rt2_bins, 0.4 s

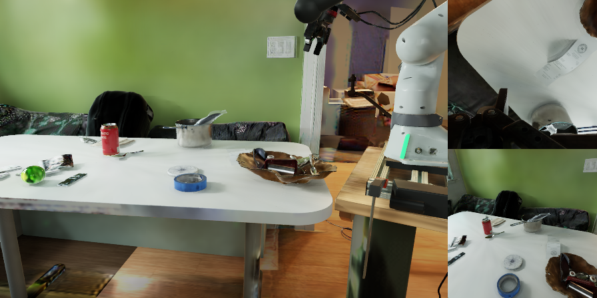R 348 -87 387, 27 7 -96, 12 99 11, 89. Camera -30 1141 352, 51 -83 -25, -85 -52 0

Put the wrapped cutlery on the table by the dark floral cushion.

0 168 134 112 125 131 139 0
